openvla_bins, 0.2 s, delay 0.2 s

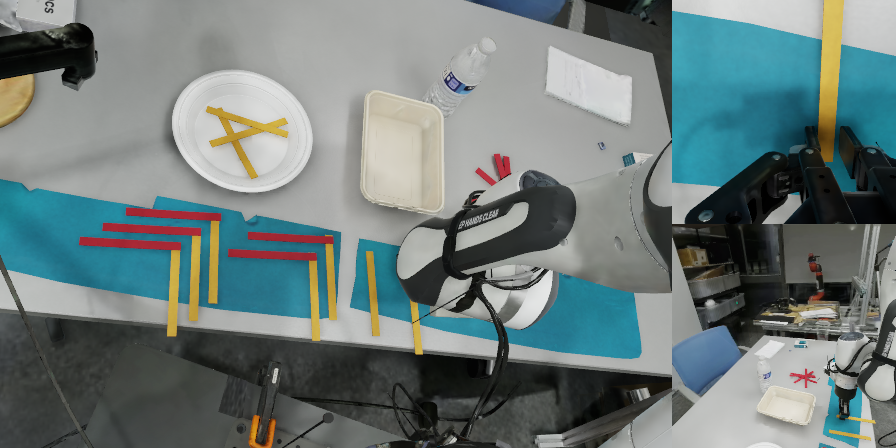R 129 91 975, -32 37 87, -95 -7 -31, 22. Camera 865, 31 -36 -88

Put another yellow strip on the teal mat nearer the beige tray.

135 117 105 132 125 119 59
